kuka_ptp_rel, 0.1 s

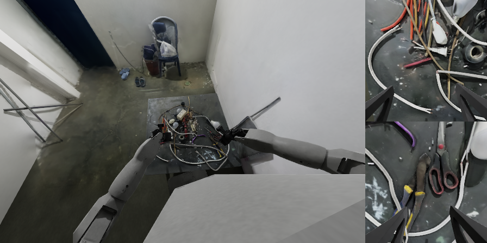R joints 14 -64 33 108 -55 -44 -9, 332 -342 109, 23 13 -97, 47 -89 -1, 60. L joints 11 32 -44 -100 88 54 -60, 466 114 141, 24 -5 -97, -20 -98 0, 89. Torso joints -67. Base. Head -17 63. Camera 176 40 923, 44 -13 -89, -29 -96 0

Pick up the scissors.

R: GRIP(59.3)
SET_base({forward 4.9, left -0.9, turn_left 0.26})
